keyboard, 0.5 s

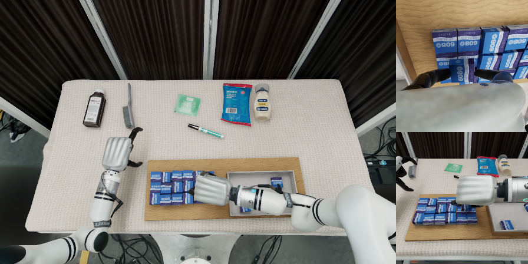R 23 804 149, -16 95 26, -99 -15 -3, 32, tips -3 97 119, -14 127 140, -19 78 87, -34 80 74, -52 78 70. L -196 783 283, 56 72 41, 5 -52 85, 105, tips 9 67 142, 20 161 140, 24 79 86, 38 78 74, 53 77 64. Camera 873, 0 92 40, 100 0 0

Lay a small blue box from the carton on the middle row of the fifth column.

R> f13 s1 x11
